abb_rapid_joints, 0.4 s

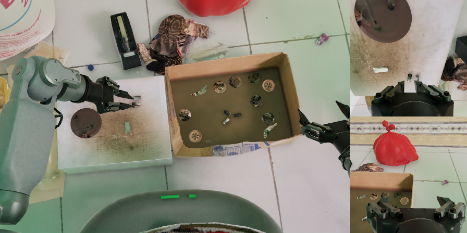R joints -84 80 54 106 -2 -28 -39, 419 -329 225, 78 22 -59, 24 -97 -4, 97. L joints 48 -68 -20 -74 -151 -4 -77, 444 139 142, 7 -59 -80, 99 11 0, 21. Camera 114 15 1253, 26 1 -97, 2 -100 0
T_ROB_R: MoveAbsJ [-83.8,79.9,54.0,106.2,-2.4,-28.0,-38.7], vmax, fine, tool0;
T_ROB_R: g_MoveTo 96.6;
T_ROB_L: MoveAbsJ [47.7,-68.1,-20.0,-74.1,-150.7,-3.7,-77.0], vmax, fine, tool0;
T_ROB_L: g_MoveTo 20.7;

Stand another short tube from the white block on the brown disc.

T_ROB_L: MoveAbsJ [48.3,-68.8,-19.9,-73.2,-150.3,-3.6,-75.3], vmax, fine, tool0;
T_ROB_L: g_MoveTo 20.8;
